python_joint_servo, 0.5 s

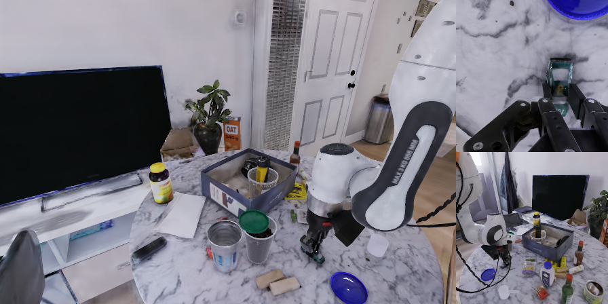R joints 9 29 2 -141 -14 172 29, 443 103 23, 0 -1 -100, 9 100 -1, 26. Camera 291 609 589, 64 -63 -45, -70 -71 -1
arm.servo_j([0.149, 0.513, 0.034, -2.464, -0.244, 3.004, 0.504])
arm.gripper.move(0.026)

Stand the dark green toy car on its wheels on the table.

arm.servo_j([0.154, 0.522, 0.029, -2.455, -0.250, 3.007, 0.514])
arm.gripper.move(0.005)
